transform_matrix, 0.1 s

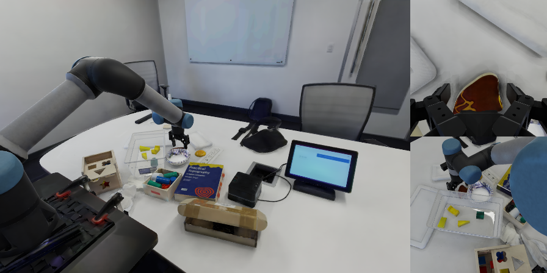R 780 76 23, -1 1 -100, -2 -100 -1, 80. Camera -59 -619 656, 76 46 -47, 50 -86 -3
matrix: 1.000 -0.016 -0.008 0.780 -0.016 -1.000 0.006 0.076 -0.008 -0.005 -1.000 0.023; gripper: 0.080

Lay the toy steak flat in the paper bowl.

matrix: 1.000 -0.018 -0.007 0.779 -0.018 -1.000 0.006 0.076 -0.007 -0.005 -1.000 0.019; gripper: 0.081
